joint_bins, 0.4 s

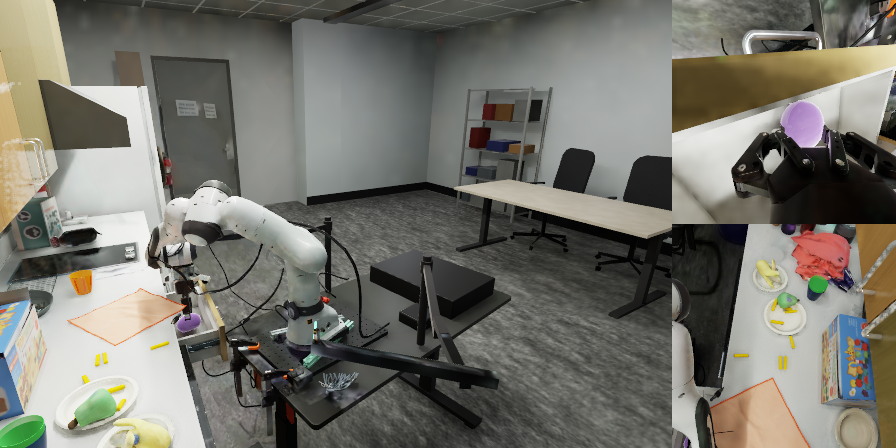R joints -18 55 -51 -111 63 105 -83, 272 -420 -114, 16 45 -88, 33 82 47, 59. Camera 701 971 716, -63 -72 -30, -75 66 0

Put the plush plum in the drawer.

128 128 128 128 129 129 127 232
